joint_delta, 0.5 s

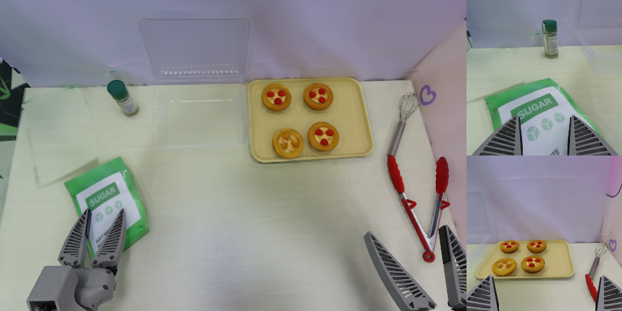R joints -143 4 8 -167 6 -25 7, 356 -251 171, 93 2 -36, 2 -100 -2, 119. L joints 118 13 -12 -146 -18 39 2, 430 277 35, 86 -4 -51, -5 -100 -1, 58. Camera 361 58 625, 30 -7 -95, -6 -100 6

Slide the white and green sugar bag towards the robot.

R500500500500500500500499 L511514588481536505529499
